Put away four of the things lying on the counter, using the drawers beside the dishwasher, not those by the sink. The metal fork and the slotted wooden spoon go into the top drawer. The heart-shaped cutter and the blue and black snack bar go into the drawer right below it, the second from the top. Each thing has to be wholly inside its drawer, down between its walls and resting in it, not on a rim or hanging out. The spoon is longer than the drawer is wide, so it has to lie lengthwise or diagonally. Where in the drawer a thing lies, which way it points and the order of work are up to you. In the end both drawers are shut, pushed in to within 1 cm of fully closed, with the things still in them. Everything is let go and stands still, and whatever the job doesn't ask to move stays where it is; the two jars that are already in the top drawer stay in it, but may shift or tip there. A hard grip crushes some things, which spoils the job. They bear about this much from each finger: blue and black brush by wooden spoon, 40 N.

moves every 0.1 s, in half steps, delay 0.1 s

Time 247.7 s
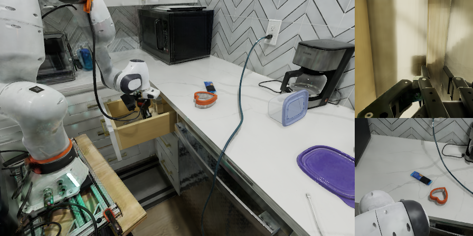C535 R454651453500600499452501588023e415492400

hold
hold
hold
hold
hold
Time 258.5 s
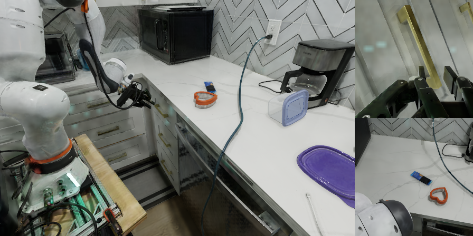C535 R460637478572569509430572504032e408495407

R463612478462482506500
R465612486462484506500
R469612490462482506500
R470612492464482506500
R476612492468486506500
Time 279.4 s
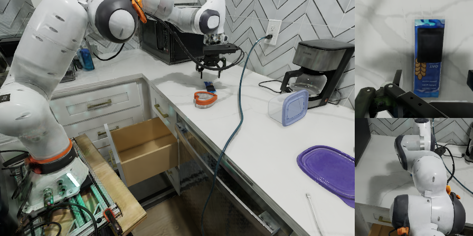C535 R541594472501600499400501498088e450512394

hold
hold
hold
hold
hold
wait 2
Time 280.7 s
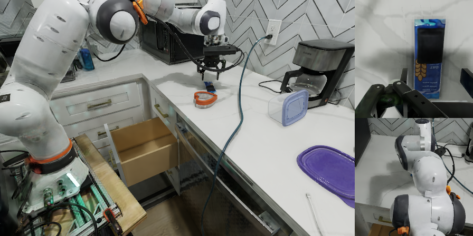C535 R541596472500600499400500499073e451513394

R504554498
R504546498
R502530498
R502518498
R502510498
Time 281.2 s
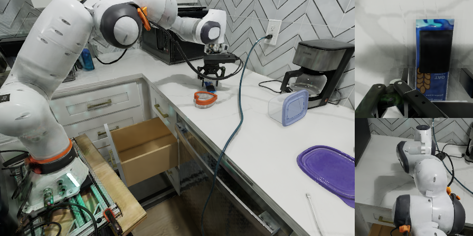C535 R542605472499600500400499499072e453515395

R502506498
R502506498500498496460
R502506498500498496460
R500504496500498498460
R500502494498498498460
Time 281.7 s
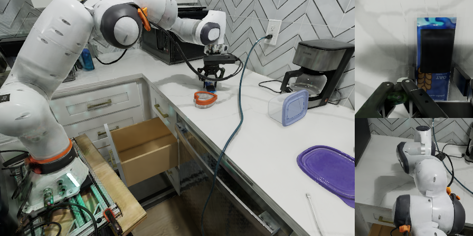C535 R542605473499600501400499499052e453515395

R498500494498498500460
R496500494498498500460
R496500494498498500460
R496500494498498500460
R498500494
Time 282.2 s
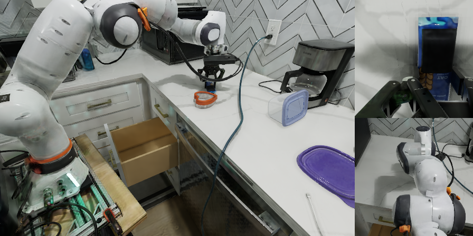C535 R542605472500600501400500498046e453515395

R498500496
hold
hold
R500466498
R500432498
R500392500
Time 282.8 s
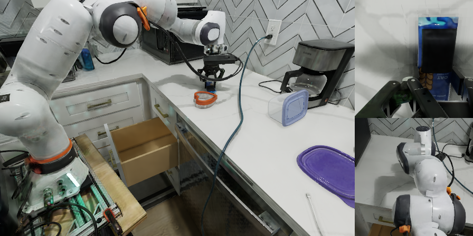C535 R542605472500600500400500498046e452514394

R500358504
R499382508
R501420510
R501462512
R503488514
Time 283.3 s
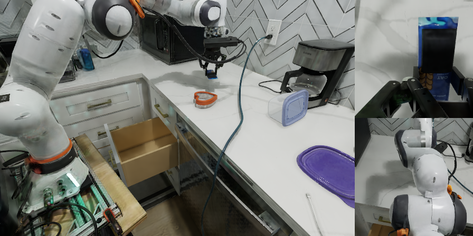C535 R542587470501600499400501498046e449510393

R503494514
R505494514
R505494514
R505494516
R507494516
R509492517
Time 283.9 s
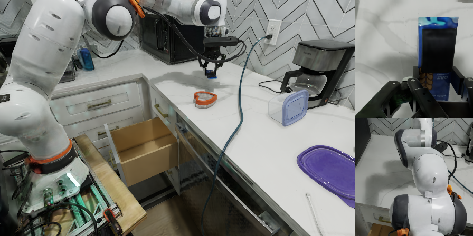C535 R541587470500600498400500497046e449510393

R509490515
R505490510
R504492506
R500496504
hold
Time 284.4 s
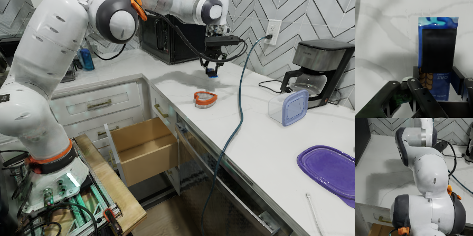C535 R542586472500600500400500498046e451512394

hold
hold
hold
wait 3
R473500490500506498490
R447500485500512498490
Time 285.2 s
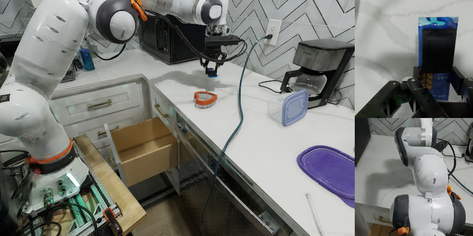C535 R542586472499600500400499498046e450511394

R419498479498518498490
R400492470498524496490
R388488463498526496490
R380488458498526496490
R379492454496526496490
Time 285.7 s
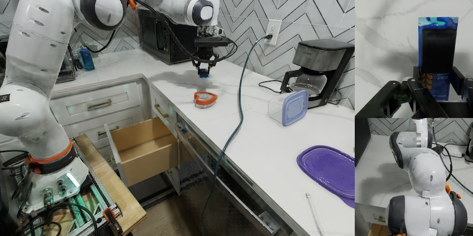C535 R531586472499600500400499506046e443503391

R379496452496528494490
R381498452498528494490
R381498452498528494490
R381498452498526494490
R383498452498526494490
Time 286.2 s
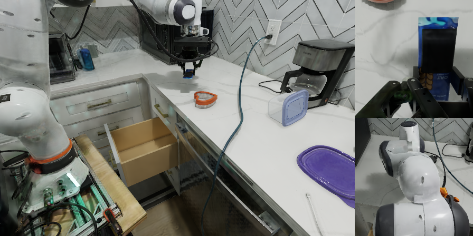C535 R512585468499600499402499520046e430491385

R383498454499528492490
R385498455499528492490
R385498455499528492490
R385500453501526492490
R389500453501526492490
